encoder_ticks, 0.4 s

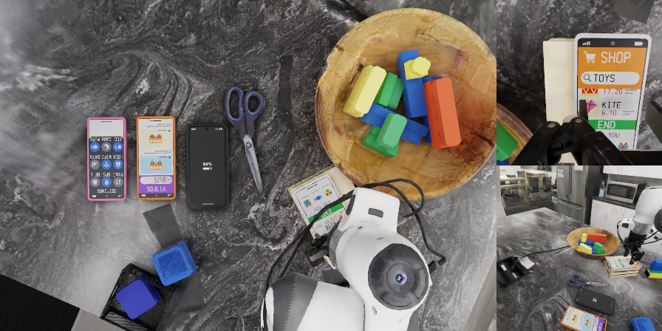R joints 1 -19 1 -147 1 129 -43, 416 17 100, 0 1 -100, -68 74 1, 60. Camera 499 204 972, -1 -1 -100, 25 -97 0
2063,1834,2054,370,2063,3517,1563,60

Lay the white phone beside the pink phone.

2066,1865,2066,392,2056,3523,1586,88
